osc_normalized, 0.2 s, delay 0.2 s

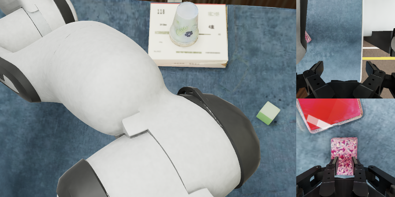R 595 202 47, 0 -1 -100, -89 -46 0, 28. L 336 243 320, 3 0 -100, -100 3 -3, 85. Camera 163 -74 845, 41 4 -91, 10 -100 0

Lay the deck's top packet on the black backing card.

[0.016, -0.003, -0.025, 0.005, -0.004, -0.012, 0.34, 0.000, 0.000, 0.000, 0.000, 0.000, 0.000, -1.00]
